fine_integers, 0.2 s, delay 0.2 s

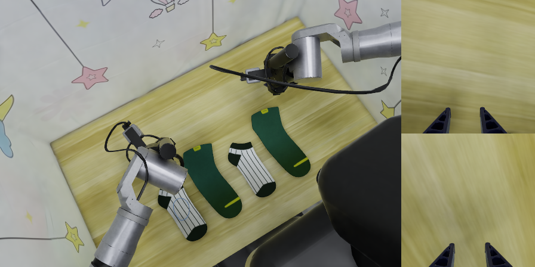R 426 -254 60, 28 7 -96, 89 -40 23, 28. L 417 171 72, 42 -8 -91, 13 -98 14, 28. Camera 177 166 1002, 22 -14 -97, -55 -83 0
42602,-25439,5959,25131,16690,4241,2791,41689,17089,7226,29531,2348,6366,2798

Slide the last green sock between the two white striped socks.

42612,-25467,5959,25138,16684,4225,2812,41897,17328,7263,29543,2434,6394,2848
